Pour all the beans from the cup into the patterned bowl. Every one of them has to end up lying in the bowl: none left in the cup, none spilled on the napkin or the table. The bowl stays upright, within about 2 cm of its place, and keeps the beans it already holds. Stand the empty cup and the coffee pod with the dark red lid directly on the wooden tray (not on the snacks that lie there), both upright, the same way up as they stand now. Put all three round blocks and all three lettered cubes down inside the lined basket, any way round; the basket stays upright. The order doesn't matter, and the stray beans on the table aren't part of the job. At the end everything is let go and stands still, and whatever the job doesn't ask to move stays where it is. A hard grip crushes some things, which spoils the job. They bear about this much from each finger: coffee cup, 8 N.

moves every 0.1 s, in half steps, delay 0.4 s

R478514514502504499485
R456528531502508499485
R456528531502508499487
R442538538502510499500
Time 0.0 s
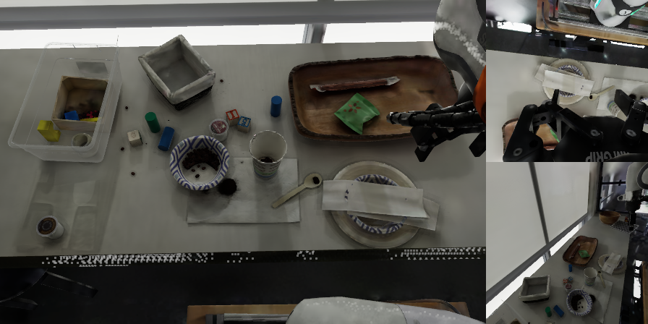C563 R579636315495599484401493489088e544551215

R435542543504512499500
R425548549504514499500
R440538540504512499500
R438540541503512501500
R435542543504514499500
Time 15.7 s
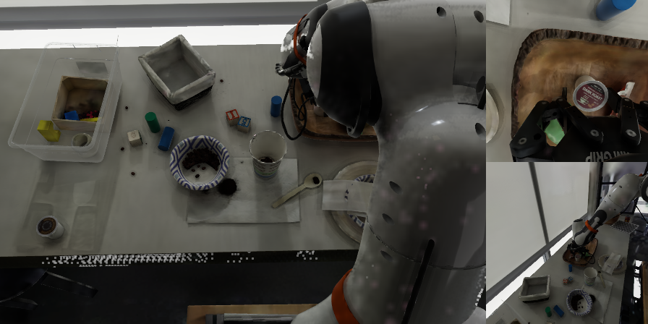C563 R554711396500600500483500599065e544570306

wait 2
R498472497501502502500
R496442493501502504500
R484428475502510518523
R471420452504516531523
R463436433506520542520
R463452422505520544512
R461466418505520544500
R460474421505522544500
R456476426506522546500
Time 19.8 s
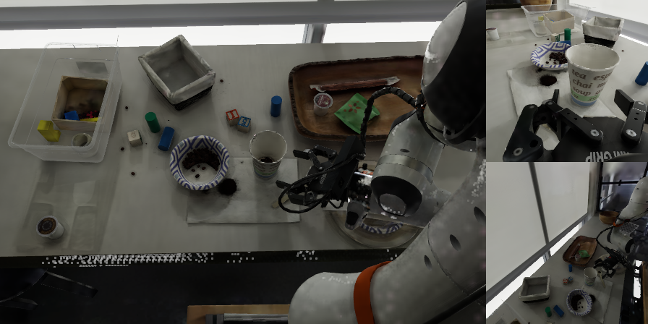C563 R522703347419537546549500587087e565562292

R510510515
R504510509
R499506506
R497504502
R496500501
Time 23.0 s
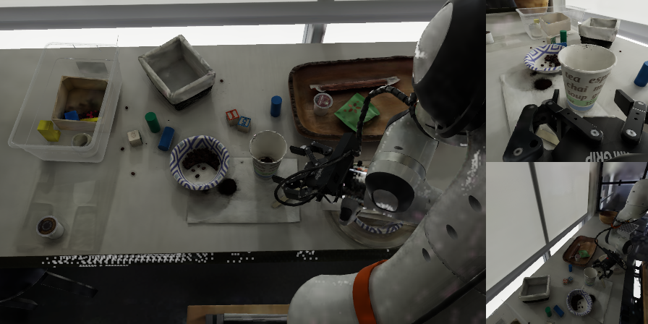C563 R519704351420535548551501586087e564564296

R479524519
R477524520
R475524521
R474524522
R477524520
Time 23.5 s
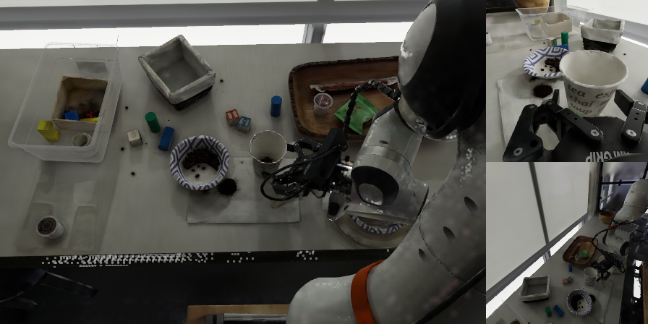C563 R514704354419536547551501586087e561564297

R482524517
R485524514
R489524512
R491522511
R491520508502498499495
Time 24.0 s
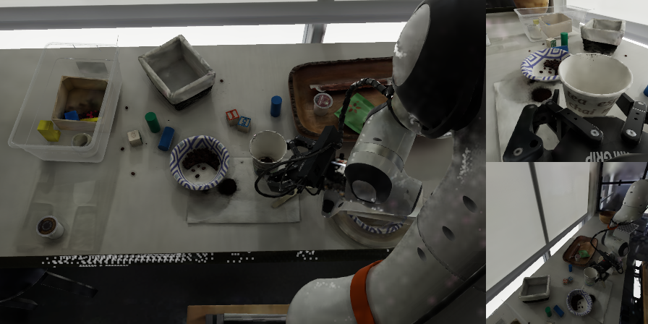C563 R511704356419536547551501586087e560565298

R493516507502498499495
R498510504502500499495
hold
hold
R502494499
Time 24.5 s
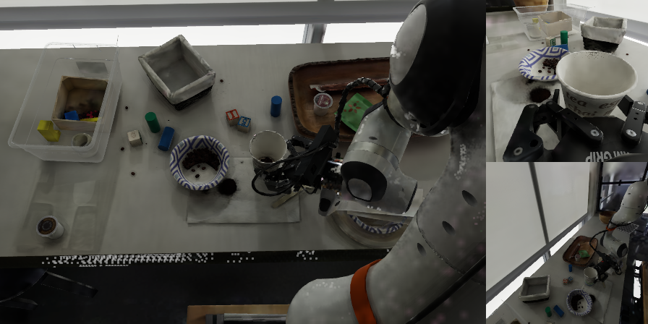C563 R510706357419536547551501586084e561566300

R502494499
R502494499
R502494499
R502494499
R502494499
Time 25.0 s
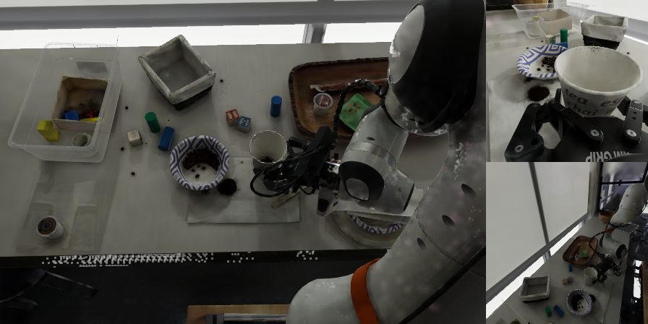C563 R509708358419536547551501586082e561568301

R502494499
R502494499
R501494497
R501494497
R499496496
R499498496
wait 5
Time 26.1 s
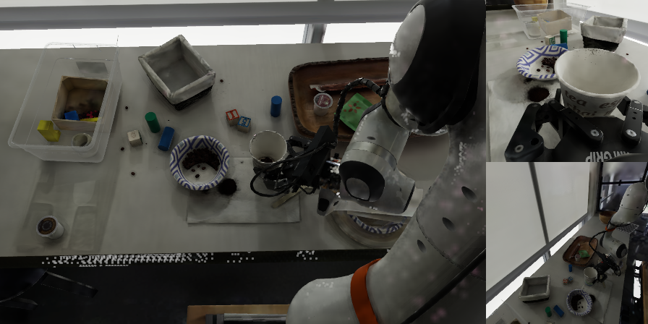C563 R510707357420536547551500586082e561567300

R501470502
R499440503
R498408501
R499386498
R498376494
R498374489
R498408487
R496442483497494499500
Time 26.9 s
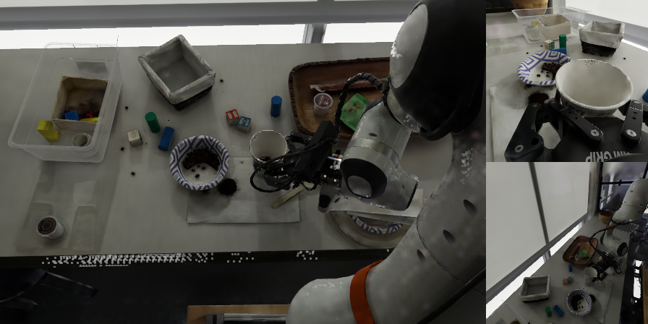C563 R510701358420536548551500586082e559563296

R495472482497494499500
R495492484497492499500
R492500488497492502500
R493502493497492502500
R495500496
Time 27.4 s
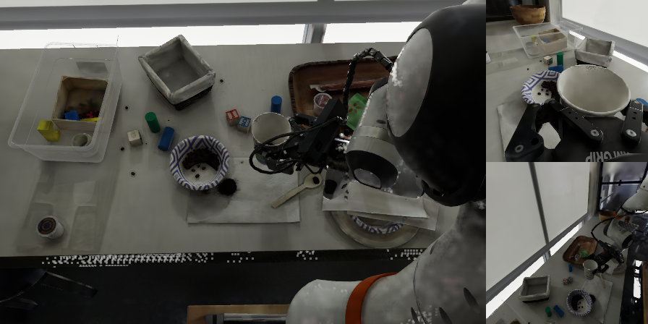C563 R510683359421536550553499585082e551552280

hold
R499498506
R500496507
R500498507
R501500504
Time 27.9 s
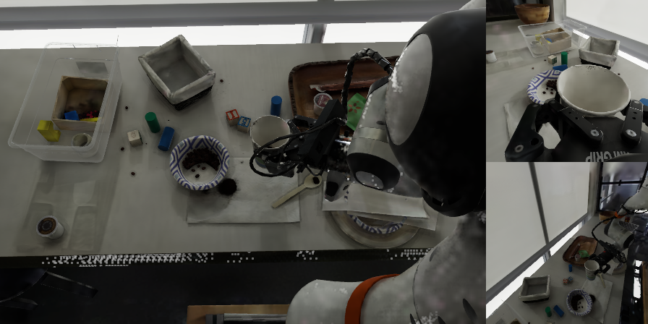C563 R509684357420537547551500586082e551551278

hold
hold
hold
hold
hold
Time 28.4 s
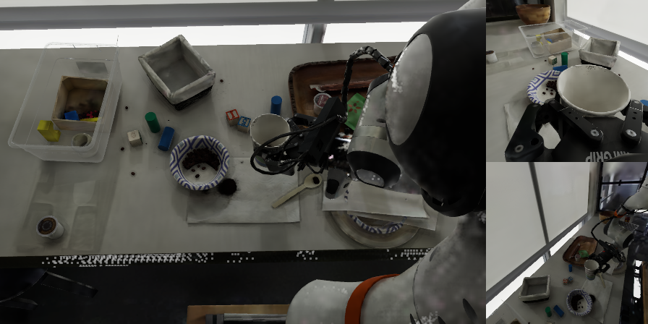C563 R509683357419536547550500587082e551551278

hold
hold
hold
hold
hold
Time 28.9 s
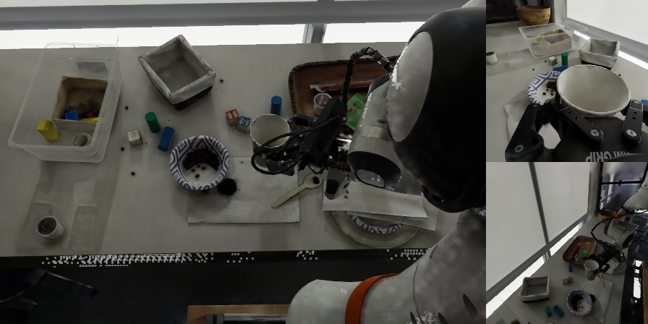C563 R509683357419536547550501586082e551551279

R487498494493498504500
R472498490482496509500
R453500483469494518500
R436500480458492523500
R428500478453492526500
R424502478451490527500
R424502478449490529500
R424502478449490529500
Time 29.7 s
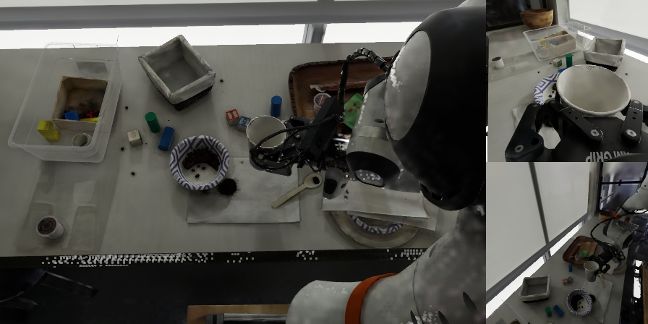C563 R505683355416535541548514587082e551552280

R425502480448492530500
R425502480448492530500
R423502481448490530500
R423502481449490529500
R423504481449490529500
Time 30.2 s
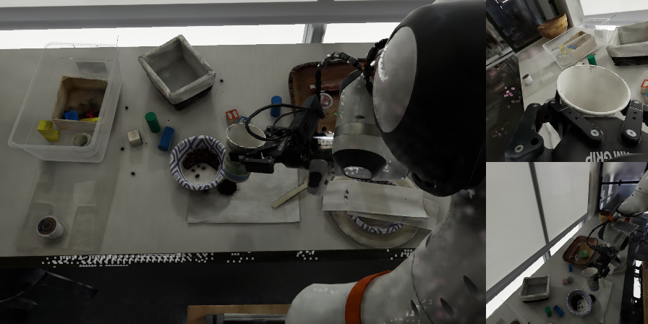C563 R492683350408529526537546581082e550554285

R423504481449490529500
R423508481448490530500
R424510483448490530500
R422514484448490530500
R422518484449490531500
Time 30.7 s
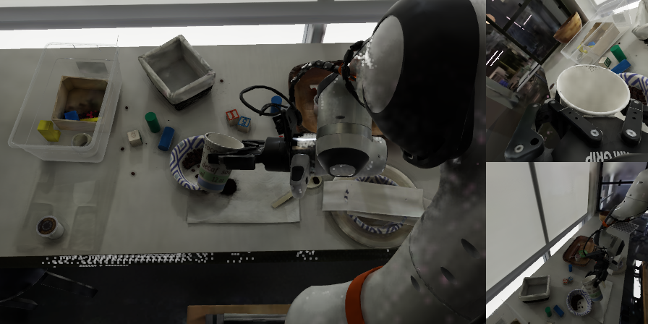C563 R480683346403519514523572566082e551559293

R425518485452490529500
R432518487455492527500
R446512495465494520500
R464506504469496515500
R479500512471496510500
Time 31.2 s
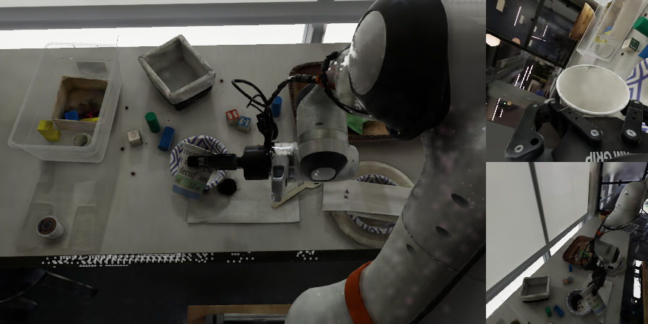C563 R468685341400504504505591541082e552568304

R490494514470496505500
R494492513468496502500
R497490514468496502500
R499490513468498502500
R499490513472498502500
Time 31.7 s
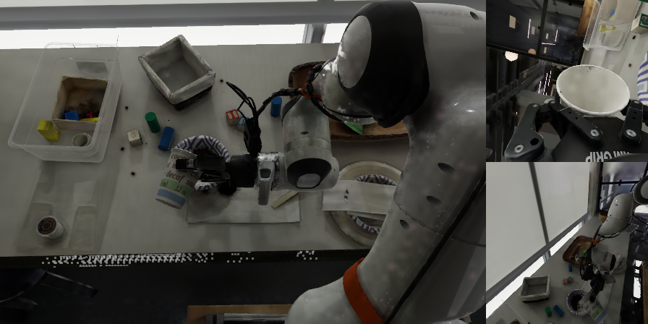C563 R461688340400494501494598519082e552577312

R499492510475498502500
R501492509479498502500
R501492509482500502500
R501494509484500501500
R501494509484500501500
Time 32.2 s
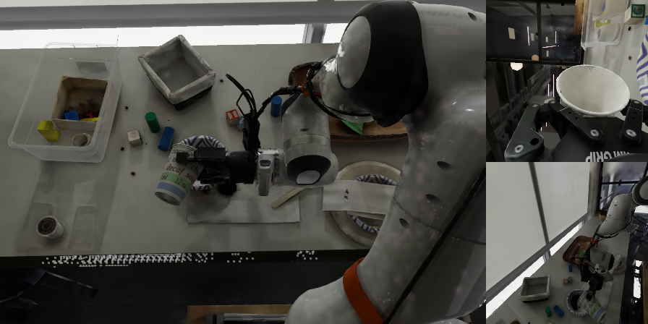C563 R461688342400493501493600502082e552578312

R502494511486500500500
R502494511487500502500
R502494511487500502500
R504494509487500502500
R504494509487500502500
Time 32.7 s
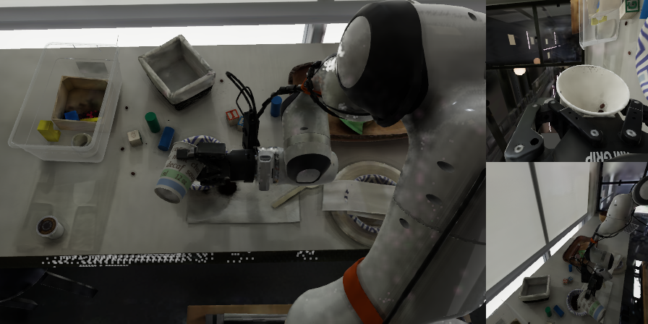C563 R461687342400493500493599491082e552578312

R504494509487500502500
R502494511487500502500
R502494511485500503500
R502494511484500501500
R503494508485500503500
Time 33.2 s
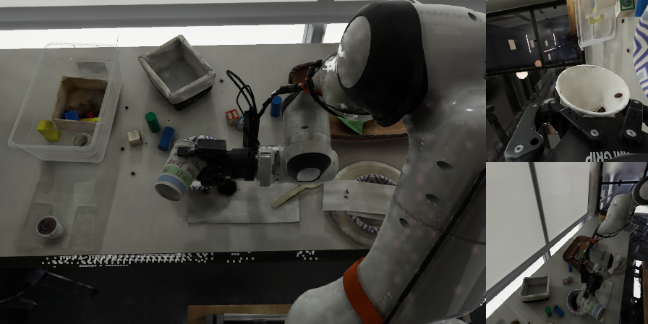C563 R461688343400494500494599484082e552578312

R504494509487500502500
R504494509487500502500
R502494511484500501500
R503494512482500502500
R503494512482500502500
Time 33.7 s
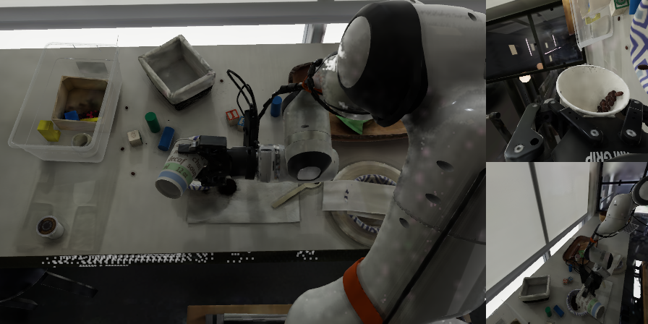C563 R462688344400494500494597476082e552578312

R503494512482500502500
R503496512482500502500
R503496512482498502500
R502496511487500502500
R503496508491500501500
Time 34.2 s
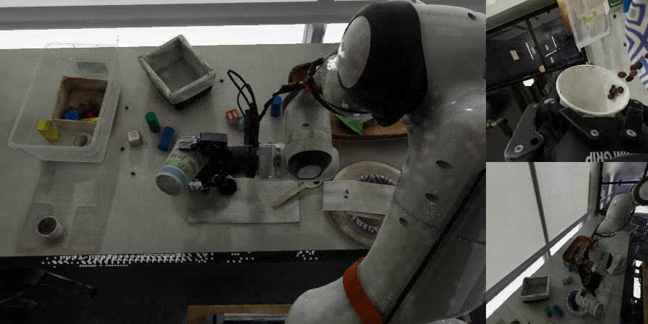C563 R462688345400494501494594467082e552578313

R502494506
R501494504
R501494504
R501494504
R501494504
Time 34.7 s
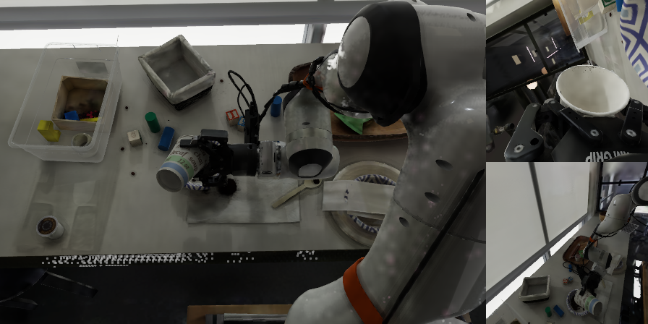C563 R462688346400494500494591460082e553579313

R501496504
R499496503
hold
hold
hold
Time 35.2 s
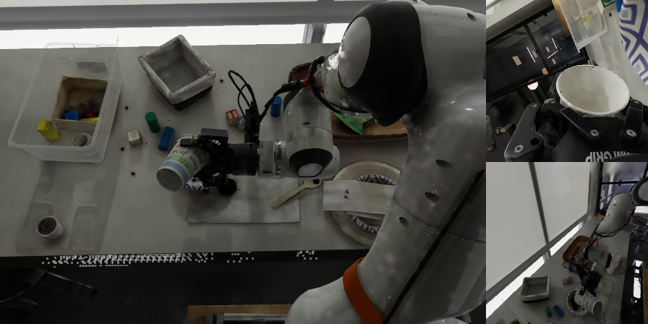C563 R462688346400493501494591459082e553579313

hold
hold
hold
hold
hold
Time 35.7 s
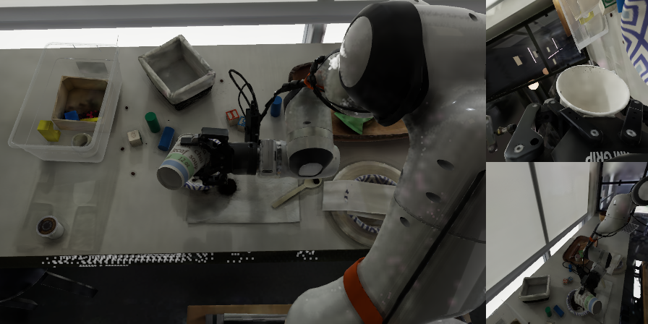C563 R462687347400493501493591459082e553578313

R498488494512500500500
R495472489522502500500
R496454483538502499500
R500436478548504497500
R530434487555506493500
R557438499558506486500
R581452514551508483500
R597468520546506482500
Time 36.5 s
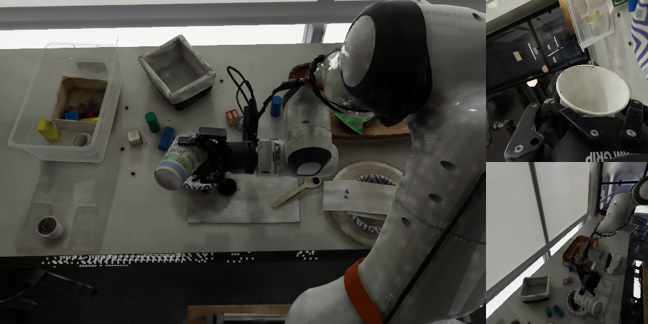C563 R461684346400492500492595470082e553576311

R602482524540506481500
R576490514531504485500
R573494517528504484500
R573496517528504484500
R582496523531504482500
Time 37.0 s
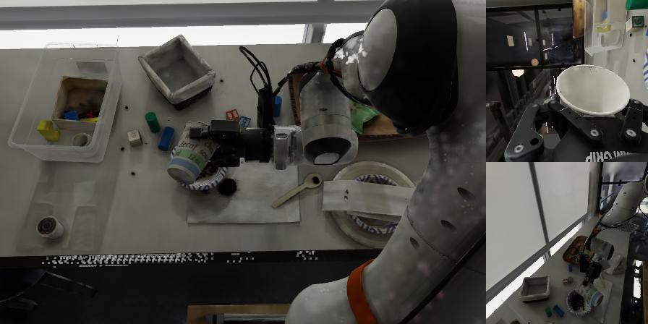C563 R473677350400499501499600499082e555568303

R569496521526504485500
R574496528528504484500
R576496529529502483500
R584498533533502481500
R569498529526502485500
